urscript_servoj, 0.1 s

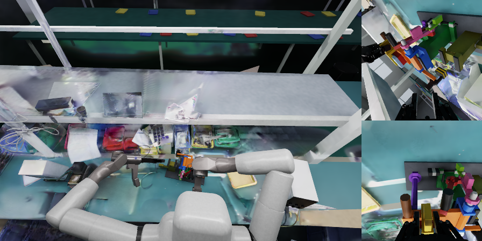R joints 130 15 -126 -116 14 5 58, 359 -48 207, 31 -6 -95, 17 99 0, 23. L joints -90 77 104 -100 71 -42 31, 412 174 237, 22 -84 -49, 45 54 -71, 26. Camera -52 57 1192, 63 0 -77, 2 -100 1
servoj([2.2774, 0.2627, -2.2072, -2.0160, 0.2427, 0.0953, 1.0157]) # right
rq_move(171) # right
servoj([-1.5759, 1.3385, 1.8083, -1.7391, 1.2316, -0.7383, 0.5355]) # left
rq_move(160) # left

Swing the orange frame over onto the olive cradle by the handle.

servoj([2.3406, 0.3355, -2.1664, -2.0504, 0.2866, 0.0528, 1.0395]) # right
rq_move(169) # right
servoj([-1.5180, 1.2334, 1.8448, -1.5323, 1.2752, -0.7095, 0.6124]) # left
rq_move(227) # left
